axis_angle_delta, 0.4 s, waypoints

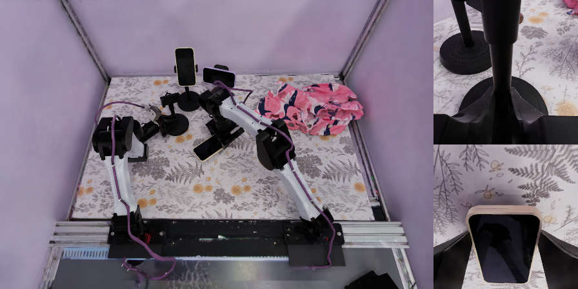R 370 14 35, 13 -14 -98, -79 -61 -2, 76. L 466 208 50, 66 -75 2, -75 -66 -1, 16. Camera -185 -8 955, 50 3 -87, 1 -100 -3

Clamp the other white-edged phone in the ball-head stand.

right position: -1.5 2.4 5.4; rotation: 0.05 -0.71 0.71 15.6; gripper: 3.4
left position: -0.2 -0.1 -0.5; rotation: -0.09 0.99 0.13 1.8; gripper: 0.0
